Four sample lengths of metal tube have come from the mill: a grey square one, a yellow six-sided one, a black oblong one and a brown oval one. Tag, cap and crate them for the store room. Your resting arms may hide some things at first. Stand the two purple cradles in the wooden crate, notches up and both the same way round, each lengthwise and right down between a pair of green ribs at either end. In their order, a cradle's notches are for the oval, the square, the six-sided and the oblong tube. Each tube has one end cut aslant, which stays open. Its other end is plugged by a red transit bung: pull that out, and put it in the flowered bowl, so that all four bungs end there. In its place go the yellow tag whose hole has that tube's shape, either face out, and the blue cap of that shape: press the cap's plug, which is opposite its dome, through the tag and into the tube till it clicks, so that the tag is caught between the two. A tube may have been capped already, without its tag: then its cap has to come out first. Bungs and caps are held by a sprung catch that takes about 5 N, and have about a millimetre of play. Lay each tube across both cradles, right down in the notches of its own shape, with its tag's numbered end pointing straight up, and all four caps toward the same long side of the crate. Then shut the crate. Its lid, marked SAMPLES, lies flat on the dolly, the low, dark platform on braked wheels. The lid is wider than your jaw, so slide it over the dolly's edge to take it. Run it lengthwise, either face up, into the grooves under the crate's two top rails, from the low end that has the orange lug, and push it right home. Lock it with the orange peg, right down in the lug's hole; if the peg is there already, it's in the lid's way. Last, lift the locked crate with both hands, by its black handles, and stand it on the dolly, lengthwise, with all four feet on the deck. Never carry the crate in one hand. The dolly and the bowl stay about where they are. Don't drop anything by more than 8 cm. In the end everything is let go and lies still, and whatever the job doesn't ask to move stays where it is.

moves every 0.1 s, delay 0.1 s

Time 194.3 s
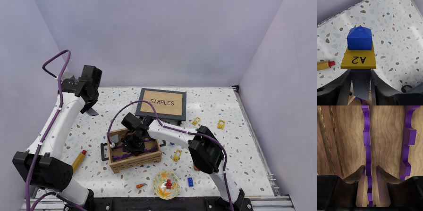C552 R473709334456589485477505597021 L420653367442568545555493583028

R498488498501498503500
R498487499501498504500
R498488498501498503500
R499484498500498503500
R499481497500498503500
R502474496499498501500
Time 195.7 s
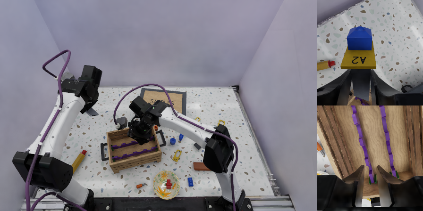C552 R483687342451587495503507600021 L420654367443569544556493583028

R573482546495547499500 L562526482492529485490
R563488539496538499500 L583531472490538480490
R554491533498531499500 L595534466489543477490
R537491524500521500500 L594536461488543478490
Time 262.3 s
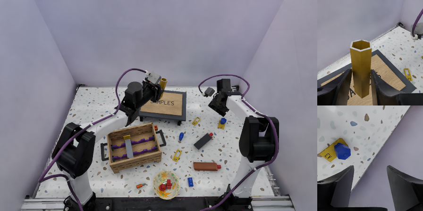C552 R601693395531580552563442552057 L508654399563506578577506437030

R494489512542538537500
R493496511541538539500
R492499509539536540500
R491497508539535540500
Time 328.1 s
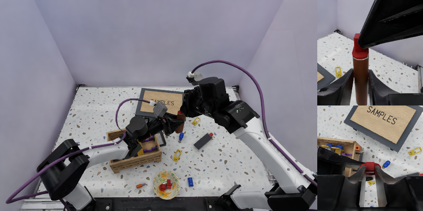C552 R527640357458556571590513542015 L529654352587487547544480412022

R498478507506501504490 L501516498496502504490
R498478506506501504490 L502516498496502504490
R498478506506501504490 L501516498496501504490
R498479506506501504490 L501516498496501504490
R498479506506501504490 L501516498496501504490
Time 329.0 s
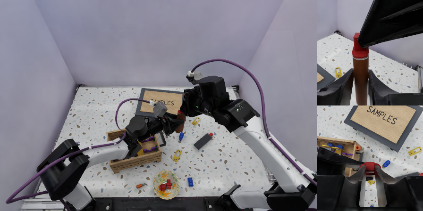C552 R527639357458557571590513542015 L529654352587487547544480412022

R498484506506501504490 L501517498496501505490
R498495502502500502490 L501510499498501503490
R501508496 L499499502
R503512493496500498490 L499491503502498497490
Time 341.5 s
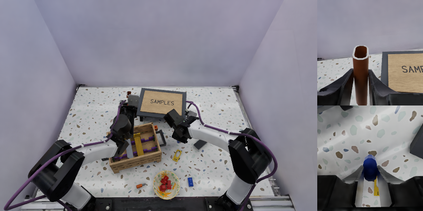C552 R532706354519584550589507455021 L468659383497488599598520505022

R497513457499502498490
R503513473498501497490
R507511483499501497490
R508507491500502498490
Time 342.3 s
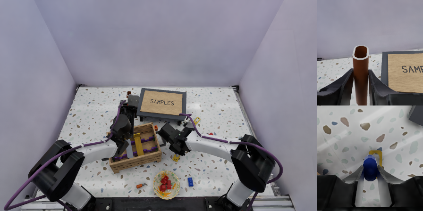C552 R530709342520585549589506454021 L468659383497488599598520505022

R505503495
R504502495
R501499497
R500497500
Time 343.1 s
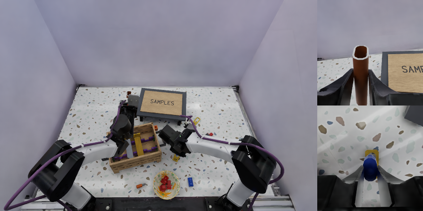C552 R531710341521584549588505453021 L468659383497488599598520505022

hold
R499501500
R499502500499500499490
R499503500
R499504500
R499504500
R499504500
R499504500
R499504500
R499504500
R499504500
R499502500
hold
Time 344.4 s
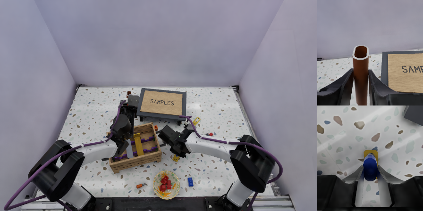C552 R531711340523585548588503453021 L468659383497488599598520505022

R498499501
R498498501
R498499501
R498499501
R498499501
R499498501
R499498501
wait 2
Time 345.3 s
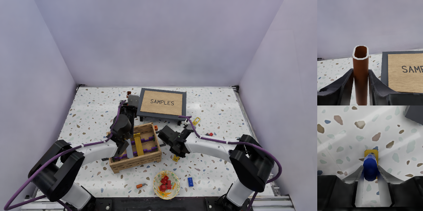C552 R531711341522585548588504453021 L468659383497488599598520505022

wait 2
R500501500
R500502500
R501504499499500499490
R501506499498500498490
R502508499498500498490
R502508499498500497490
R502507498
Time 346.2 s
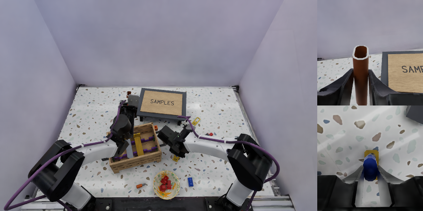C552 R531712341523585548588502453021 L468659383497488599598520505022

R501506499
R501504499
R501502500
hold
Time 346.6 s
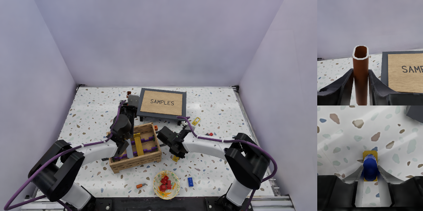C552 R531714340524585547588500453021 L468659383497488599598520505022

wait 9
R501501500499500500526
R501501500499500500526
R501501499499500500524
R500499500
hold
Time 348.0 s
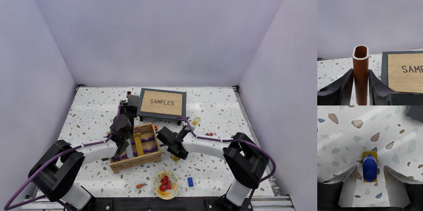C552 R531715340525585546588500453046 L468659384497488599598520505022

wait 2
R500495499
R501491498499500500500
R500483497504500499500
R499476497509500499500
R491475495522500502500
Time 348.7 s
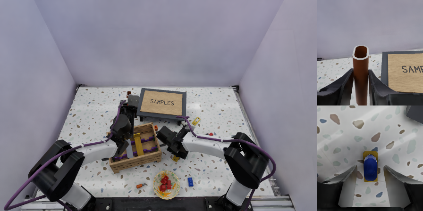C552 R531713340525584547588500453046 L468659384497488599598520505022

R481476493532499506500
R487492480526495503500
R496505473516493499500
R503506483508496498500
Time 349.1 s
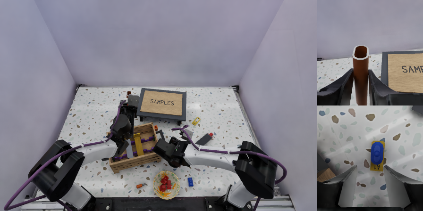C552 R526709335519573566591511461046 L468659384497488599598520505022

R505503493505499499500
R504498500504501501500
R504498501503501501500
R505498500
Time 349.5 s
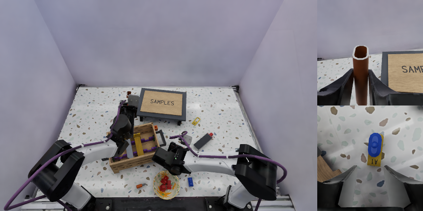C552 R525710332518570569593511464046 L468659384497488599598520505022

R505499499
R505499499
R503500499
hold
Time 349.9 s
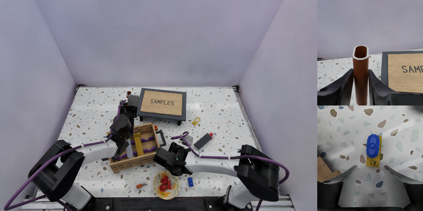C552 R527710332518569570592512464046 L468659384497488599598520505022

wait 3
R501502501500501499500
R502504503
R504507507499503497500
R506511511498505496500
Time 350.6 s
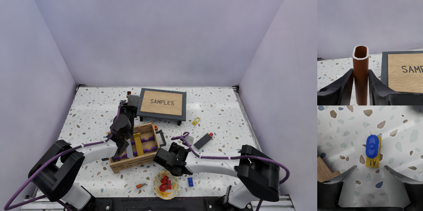C552 R527709332519569570592513463046 L468659384497488599598520505022

R509515514497506494500
R508515516497507495500
R503509516498506497500
R500506515498505498500
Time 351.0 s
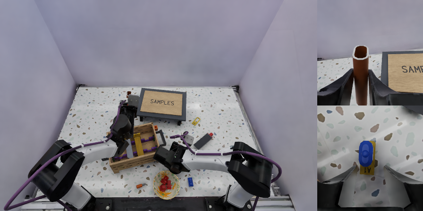C552 R530714335526569567591506459046 L468659384497488599598520505022

R499506513498504498500
R501507511498504498500
R501507509498503498500
R501507508498503498500
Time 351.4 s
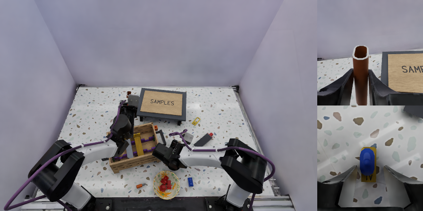C552 R531716337530570566589504455046 L468659384497488599598520505022

R500507509498503498500
R499506508498502498500
R499505507498502498500
R498503505
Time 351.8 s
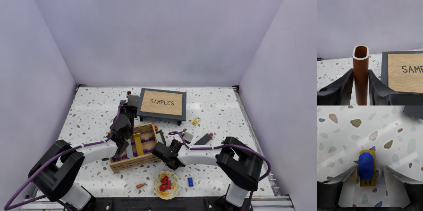C552 R531717338532570564589502454046 L468659384497488599598520505022

R498502505
R499502504
R500502504
R500502503
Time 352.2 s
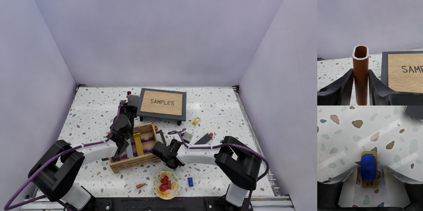C552 R531718339532570564588502453046 L468659384497488599598520505022

R501502500
R501502498
R501502498
R501502498
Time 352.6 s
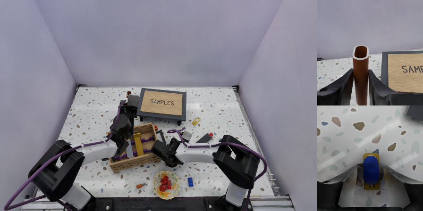C552 R531718340533569564588502452046 L468659384497488599598520505022

R500502499
R500502499
R500502499
R500502499
R500502499
R500502499
R500502498
R500502498
R501502498
R501502498500500500460
R501502498500500500460
R500501499500500501466
R499501499500500501474
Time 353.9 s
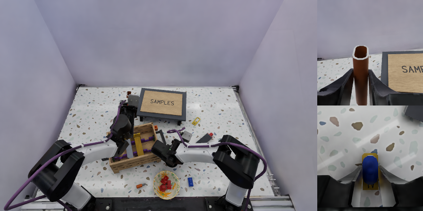C552 R531718340534569563588500452027 L468659384497488599598520505022

R499501499500500501474
R499501499500500501474
R500500499
R500498499
R501494499499500500490
R502490498
R503482498498500499490
R504474497498499498490
R505459500497497498490
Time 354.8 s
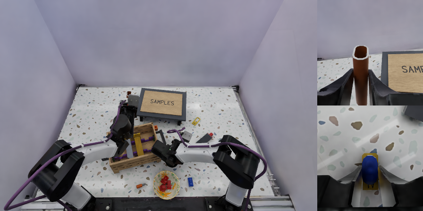C552 R532718339534570562588499453027 L468659384497488599598520505022

R506444505497496498490
R505428513497493500490
R506419516496491501490
R507412520497490504490
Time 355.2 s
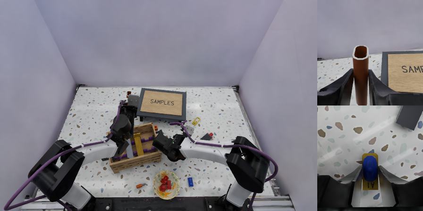C552 R532706341532574560589498454027 L468659384497488599598520505022

R507408521498491507490
R508407522499492509490 L507499498501502500490
R508406521500493510490 L514499496502504500490
R508409522503495510490 L529498492503507499490
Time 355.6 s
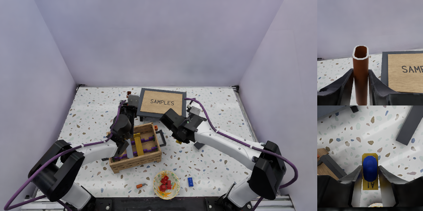C552 R532681350521577560590508457027 L468659383497488599598520505022

R508410524506497510490 L544498488504511499490
R506424525507499509490 L564501482504516500490
R505439527508500506490 L574501479504518501490
R503465521504500502490 L583501477504521501490
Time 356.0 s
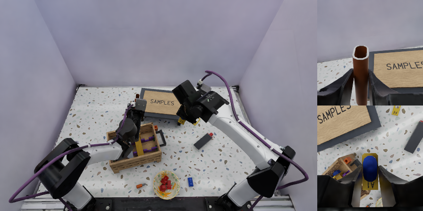C552 R533655360510575565587525458027 L481661380508487599598520495022

R501480515 L589499475504523501490
R501489508 L588499475504523501490
R502491504 L586501474504522501490
R503489502503499499490 L574501477504518500490
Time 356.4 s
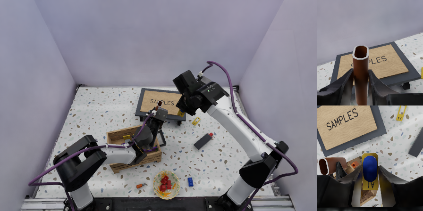C552 R532652365510576565587525457027 L507664372530487594594522473022

R504487502503499499490 L563501479503515500490
R504487502503500499490 L544497485503510499490
R504487502503500499490 L532493489503507498490
R503486502504500499490 L519492494503504498490
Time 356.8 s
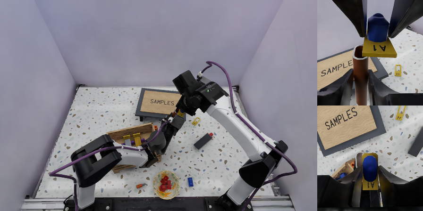C552 R532653365510576564587524457027 L525667367544487589589523460022

R503484502505499500490 L512492496502503499490
R503484502505500500490 L508493496502502499490
R504488502504500500490 L508492497502502499490
R504489501504500500490 L508492497502502499490
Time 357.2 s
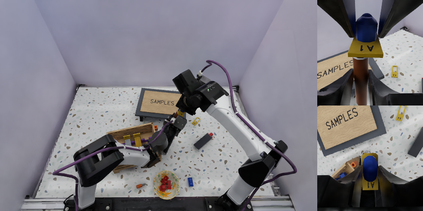C552 R532651365510576565587525458027 L527667366545486588588523459022

R504493501 L508492497502502499490
R503494500 L507493497
R502495500 L505497497
R501497501 L502499498
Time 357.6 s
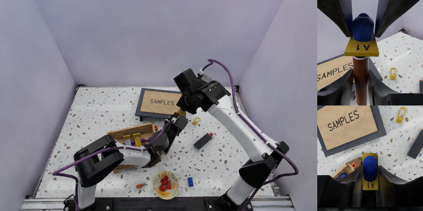C552 R532649365510574566588525459027 L529665366546484587588523458022

hold
R499502501
R499503501
R499503501
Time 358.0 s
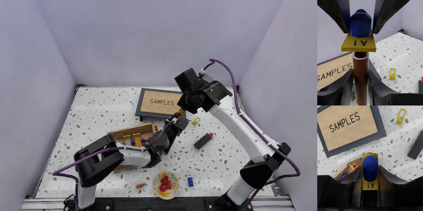C552 R533648365510573567587526459027 L529665366547484587587523457022

R500503500
R500504499
R500504499
R500503499
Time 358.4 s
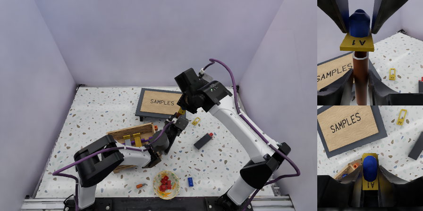C552 R533648365510573567587526459027 L529665366547484587588523457022

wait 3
R500501501
R500502502
R500502502499501500490
R500503503
R500503503
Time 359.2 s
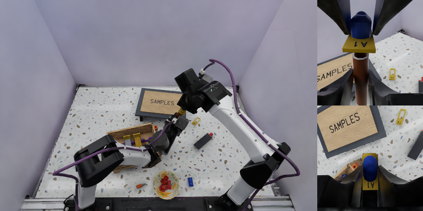C552 R533649366510573567587526459027 L529665366547484587587523457022

R499503503
R499503502
R498503502
R498503502
R498503502
R498503502
R498503502
R498502501
R499501501
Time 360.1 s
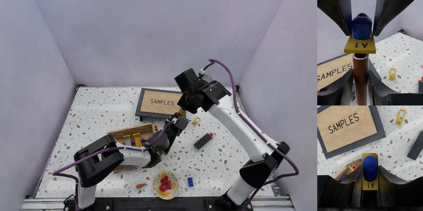C552 R533650366511574567587525458027 L529665366547484587587523457022

hold
R500497500
R499497500
R499498499
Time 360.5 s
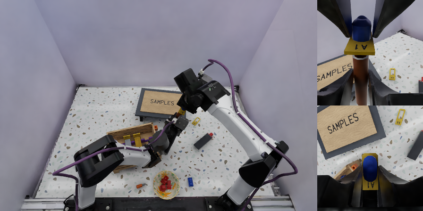C552 R533650366511574566587525458027 L529665366547484587587523457022

hold
R500502498
R500502499
R500502498
R500502499
hold
R500502499
R500502499
R500501499
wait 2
R500502499
R500502499
R499504500499500499490
R499505500
R498507501498500498490
R498510501498500498490
R498511502497500498490
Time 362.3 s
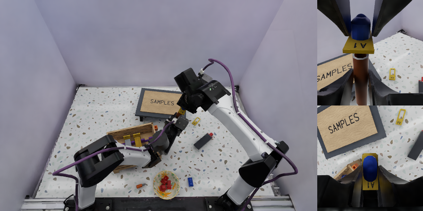C552 R533650366511574566587525458027 L529665366547484587587523457022

R498511502498500498490
R498509502
R498508501
R498506501
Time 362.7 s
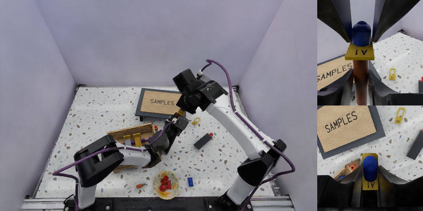C552 R533652366511575565588523458027 L529665366547484587587523457022

R498506502
R498505502
R498505502
R498504502
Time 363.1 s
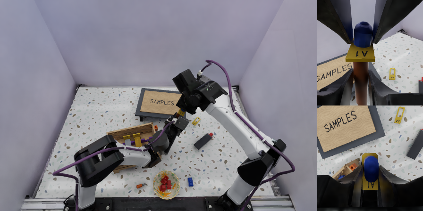C552 R533653366512576564588523457027 L529665366547484587587523457022

R498503502
R499502502
hold
R501498502
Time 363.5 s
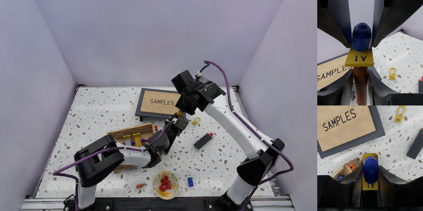C552 R532654366512576564588522458027 L529666366547484587587523457022

R501498502
R501498502
R501498502
R501498502
R501498502
R501498502
R501498502
R501498501
R500498501
hold
R500498501
R501498501
R501498501
R501499501
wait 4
R501499501500500500514
R501499501500500500511
R500499500500500500510
R498501497
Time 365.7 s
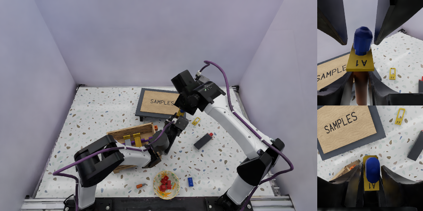C552 R532653368513574566588523457037 L529666366546484587587523458022

R498502495497498500500
R499502495497498500500
R499500496497499501500
R501499496
R501497497499499502500
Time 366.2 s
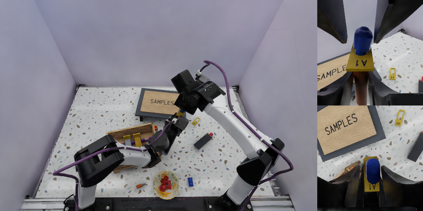C552 R532653368513574566587523457037 L529666366546484587588523458022

R501497496
R501498496
R500498496
R499498495
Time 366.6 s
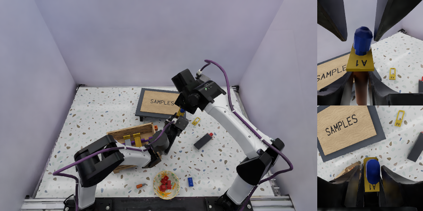C552 R533652368513574566587523457037 L529666366546484587588523458022

R499498495
R499498495
R499498495
R500498496
R500497496
R501497497
